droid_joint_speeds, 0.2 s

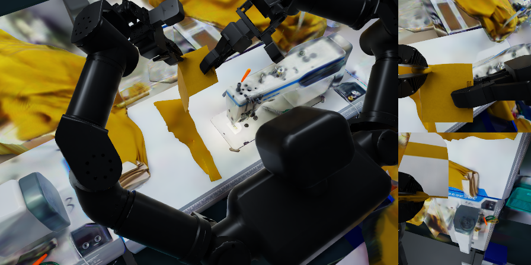R joints 54 -133 -77 -91 -13 -49 42, 425 -10 413, 12 75 -65, -19 66 73, 5. L joints 47 145 72 -81 59 16 -75, 493 41 425, 0 -59 -81, -90 36 -26, 9. Camera -87 334 1053, 45 -28 -85, -53 -85 0

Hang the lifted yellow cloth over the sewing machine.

[0.00, 0.00, 0.00, 0.00, 0.00, 0.00, 0.00, 1.00, 0.00, 0.00, 0.00, 0.00, 0.00, 0.00, 0.00, 1.00]
